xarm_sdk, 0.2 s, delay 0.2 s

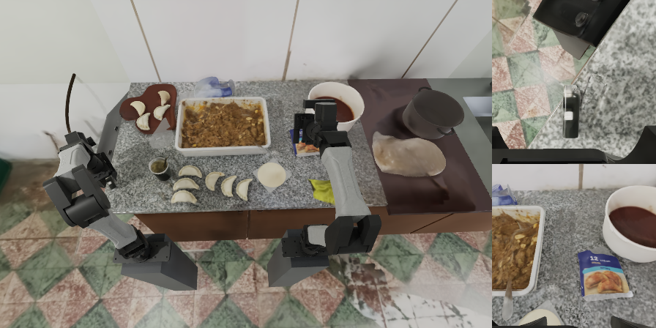R 339 -296 234, 75 3 -66, 2 -100 -2, 73. L 261 460 62, 19 15 -97, 58 -81 -1, 49. Camera -199 -46 992, 49 -3 -87, -4 -100 2
right.set_servo_cartesian([338.8, -296.2, 234.5, -178.3, -48.9, -0.3])
right.set_gripper_position(841)
left.set_servo_cartesian([260.8, 460.2, 62.4, -179.7, -14.0, 35.6])
left.set_gripper_position(559)

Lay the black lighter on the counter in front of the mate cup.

right.set_servo_cartesian([338.8, -296.2, 234.4, -178.3, -48.8, -0.3])
left.set_servo_cartesian([272.6, 472.1, 49.6, -179.7, -14.2, 33.9])
left.set_gripper_position(602)
